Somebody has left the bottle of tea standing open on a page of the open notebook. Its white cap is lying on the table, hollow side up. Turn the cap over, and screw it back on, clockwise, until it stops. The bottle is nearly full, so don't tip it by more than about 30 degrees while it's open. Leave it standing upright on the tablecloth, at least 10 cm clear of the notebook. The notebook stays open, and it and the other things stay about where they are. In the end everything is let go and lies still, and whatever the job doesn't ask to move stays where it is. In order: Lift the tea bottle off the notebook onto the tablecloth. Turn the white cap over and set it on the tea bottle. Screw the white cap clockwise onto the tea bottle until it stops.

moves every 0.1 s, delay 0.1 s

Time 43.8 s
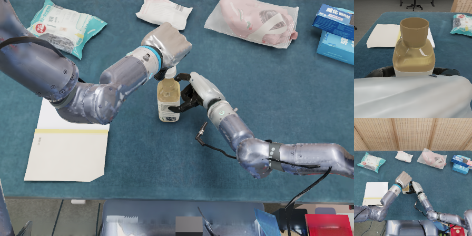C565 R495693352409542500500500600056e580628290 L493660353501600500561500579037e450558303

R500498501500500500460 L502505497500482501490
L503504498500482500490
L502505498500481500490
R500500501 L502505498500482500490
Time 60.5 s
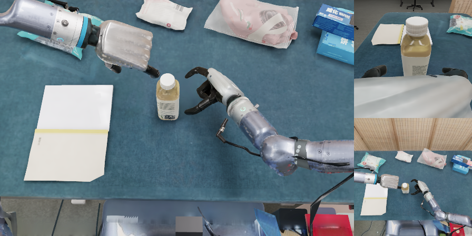C565 R507688353409542500500500600096e590622289 L475655349500600500598500478066e426571305

R512490500 L494498500
R509491500 L495498500
R506493500 L496499500
R504494500 L496499501
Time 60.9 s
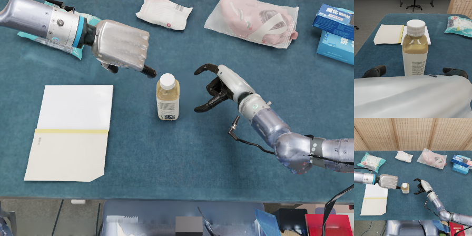C565 R512685353409542501500500600097e595618288 L473654348500600500598500478066e425571305

R503493500 L497499501
R504493501 L498500500
R505493501
R505494500
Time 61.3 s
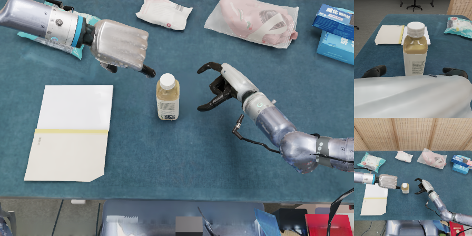C565 R514684352409542500500499600097e597616287 L473654348500600500598500478066e425571305

R503495501
R500496501e500495503
R499497500
hold
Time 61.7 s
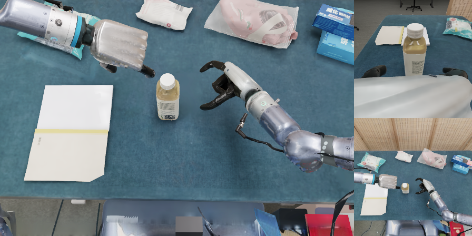C565 R515682353409542501501499600097e598615287 L473654348500600500598500479066e425570305

hold
hold
hold
hold
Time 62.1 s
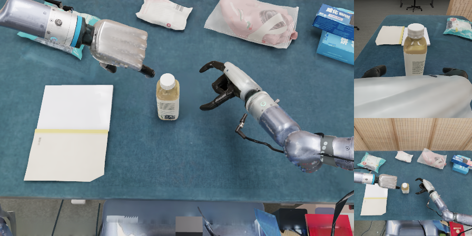C565 R515682352409542501500500600097e598614287 L473654348500600500598500479066e425570305

hold
hold
hold
hold
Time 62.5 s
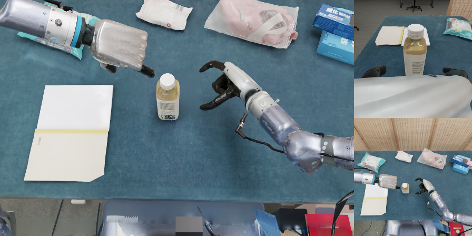C565 R515682352409542501500499600097e598614287 L473654348500600500598500479066e425570305

hold
hold
hold
hold
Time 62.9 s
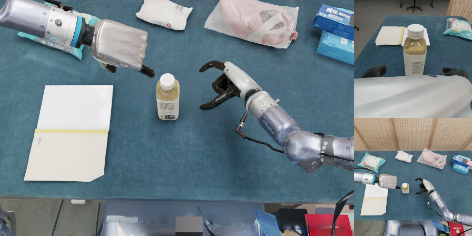C565 R515682352409542501500499600097e598614287 L473654348500600500598500479066e425570305

done
